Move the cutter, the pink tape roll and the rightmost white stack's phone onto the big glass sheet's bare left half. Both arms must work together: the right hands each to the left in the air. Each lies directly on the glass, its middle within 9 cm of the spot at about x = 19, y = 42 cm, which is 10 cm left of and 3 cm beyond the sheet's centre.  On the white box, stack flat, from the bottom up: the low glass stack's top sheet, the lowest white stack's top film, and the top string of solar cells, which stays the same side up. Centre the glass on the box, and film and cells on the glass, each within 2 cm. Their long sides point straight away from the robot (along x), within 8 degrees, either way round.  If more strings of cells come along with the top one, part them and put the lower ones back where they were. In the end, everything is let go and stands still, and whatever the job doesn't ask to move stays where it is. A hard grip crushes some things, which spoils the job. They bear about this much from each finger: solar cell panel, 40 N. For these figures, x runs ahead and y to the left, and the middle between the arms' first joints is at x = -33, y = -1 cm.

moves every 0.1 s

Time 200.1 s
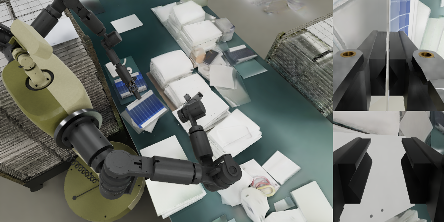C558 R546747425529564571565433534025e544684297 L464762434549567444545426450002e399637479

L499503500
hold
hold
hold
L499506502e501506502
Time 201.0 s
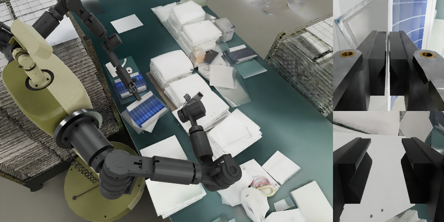C558 R546747425529564571565433534025e544684297 L463767436550567444544425450003e400642482

hold
hold
hold
L500500500500500501529
L500500500500500501529
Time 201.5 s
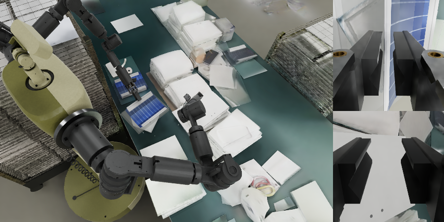C558 R546747425529564571565433534025e544684297 L463768436549567444545426450018e400642482

L500500500500500500522
L500500500500500500506
hold
hold
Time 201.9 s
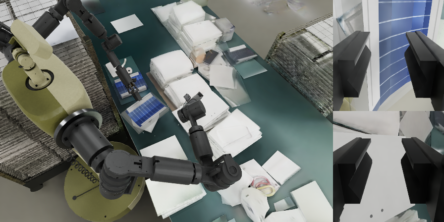C558 R546747425529564571565433534025e544684297 L463768436549567444545426450030e400642482

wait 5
L497489510e495491503
L489465529e484470508
L482448539e474455509
L484455531e477463506
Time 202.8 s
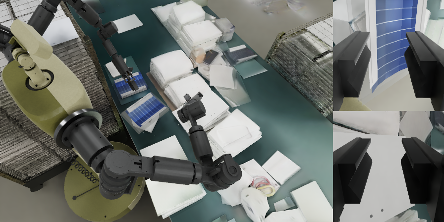C558 R546747425529564571565433534025e544684297 L458753447549567445545426450030e394631484

L493479513e489484503
L498495503
hold
hold
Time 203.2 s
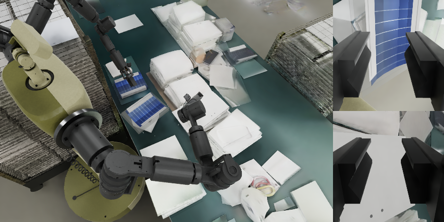C558 R546747425529564571565433534025e544684297 L456750450549567445545426450030e391627485

hold
hold
hold
hold
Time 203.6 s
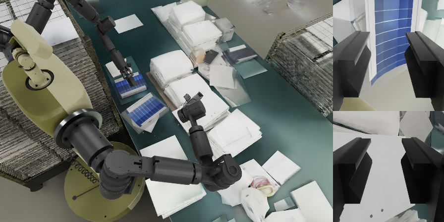C558 R546747425529564571565433534025e544684297 L456750450549567445545426450030e391627485

hold
hold
hold
hold
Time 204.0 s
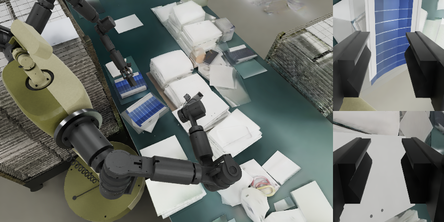C558 R546747425529564571565433534025e544684297 L456750450549567445545426450030e391627485

hold
hold
hold
hold
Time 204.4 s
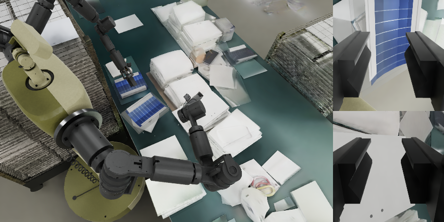C558 R546747425529564571565433534025e544684297 L456750450549567445545426450030e391627485

done
